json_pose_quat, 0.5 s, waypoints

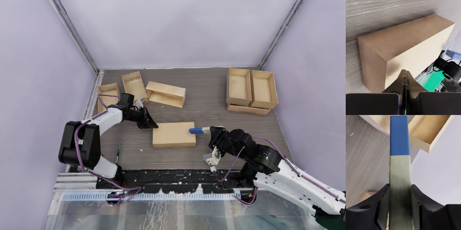R 185 -150 167, 56 59 -59, 31 51 80, 31. L 263 124 80, 16 -72 -68, 18 -65 74, 0. Camera -113 16 856, 49 2 -87, 0 -100 -3
{"right": {"position": [0.185, -0.150, 0.167], "rotation": [0.195, 0.275, 0.847, 0.411], "gripper": 0.031}, "left": {"position": [0.263, 0.124, 0.080], "rotation": [0.401, 0.908, 0.116, 0.038], "gripper": 0.000}}

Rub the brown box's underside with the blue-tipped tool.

{"right": {"position": [0.190, -0.150, 0.171], "rotation": [0.213, 0.276, 0.840, 0.415], "gripper": 0.000}}
